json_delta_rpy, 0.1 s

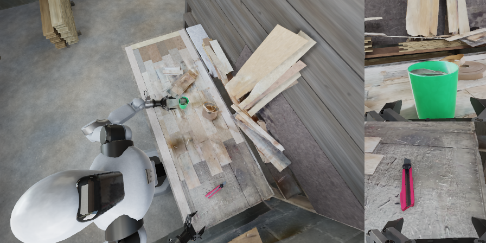R 297 -334 99, 78 20 -60, 26 -97 2, 90. L 329 486 57, 97 -14 -19, -14 -99 0, 90. Camera 268 19 1044, 7 29 -95, 97 -25 0

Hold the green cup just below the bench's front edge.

{"left": {"position": {"x": 7.7, "y": -1.3, "z": -1.9}}}
